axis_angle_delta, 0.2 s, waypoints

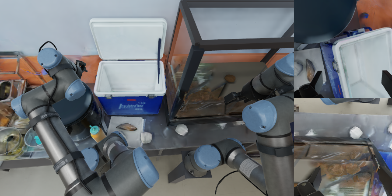R 189 -400 628, 18 1 -98, -10 100 0, 87. L 385 341 570, 43 -2 -90, 89 -20 42, 88. Camera -164 24 1234, 54 -3 -84, -3 -100 2

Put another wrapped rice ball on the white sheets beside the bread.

right position: 0.0 0.0 0.0; rotation: 0.20 -0.15 -0.97 0.1; gripper: 8.7
left position: -1.4 2.7 4.4; rotation: 0.29 -0.75 0.59 5.2; gripper: 8.7
